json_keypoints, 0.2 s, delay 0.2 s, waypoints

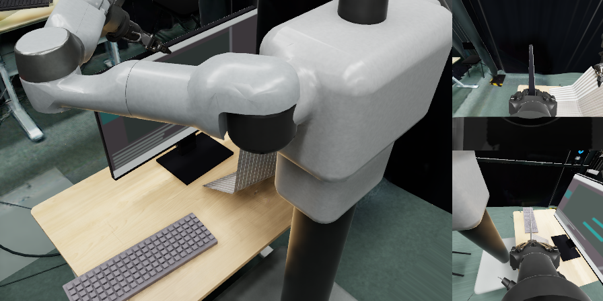R 215 -138 333, 20 67 -72, 98 -19 10, 2. L 596 -32 440, 3 -74 -67, -100 -3 0, 25. Camera -330 579 1044, 55 -50 -67, -68 -74 -1
{"right": {"points": [190.8, -218.0, 419.8, 203.7, -136.1, 332.3, 225.5, -140.2, 334.4]}, "left": {"points": [592.9, 56.4, 521.0, 573.4, -33.2, 440.4, 618.6, -31.7, 440.5]}}

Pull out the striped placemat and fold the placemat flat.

{"right": {"points": [232.6, -223.3, 440.1, 246.9, -137.5, 356.8, 265.2, -145.1, 354.5]}, "left": {"points": [596.0, 62.0, 530.8, 562.4, -28.6, 450.3, 637.1, -25.6, 450.6]}}
